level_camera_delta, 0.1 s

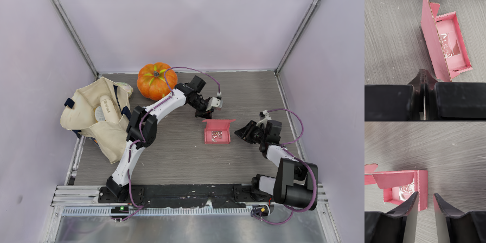R 271 905 453, -40 54 74, 79 61 -2, 23. L 125 863 518, 75 63 -22, -29 1 -96, 0. Camera 962, -2 87 50, 100 2 0

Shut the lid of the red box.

R500500500500500500501 L504499493495505493500
